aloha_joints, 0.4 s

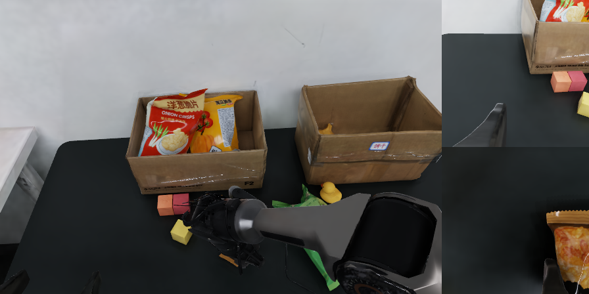R joints 56 140 -97 -20 55 108, 306 27 17, 19 -19 -96, -66 -75 2, 41. L joints 0 0 1 -10 23 7, 174 281 223, 93 -9 -37, -7 -100 5, 100. Camera 21 44 656, 67 2 -74, -1 -100 -4
[0.001, 0.004, 0.018, -0.177, 0.404, 0.131, 1.00, 0.971, 2.448, -1.686, -0.357, 0.956, 1.885, 0.41]

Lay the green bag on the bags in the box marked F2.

[-0.107, 0.464, -0.329, -0.278, 0.479, -0.024, 1.00, 0.930, 2.220, -1.535, -0.403, 0.975, 1.729, 0.40]
